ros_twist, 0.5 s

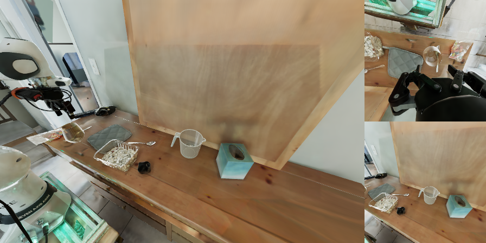R 276 218 167, 0 0 -100, -18 98 0, 88. Camera 77 -567 536, 75 34 -57, 45 -89 5

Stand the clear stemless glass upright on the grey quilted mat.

twist: {linear: {x: -0.002, y: 0.003, z: -0.001}, angular: {x: 0.00, y: 0.00, z: 0.00}}
gripper: {position: 0.088}
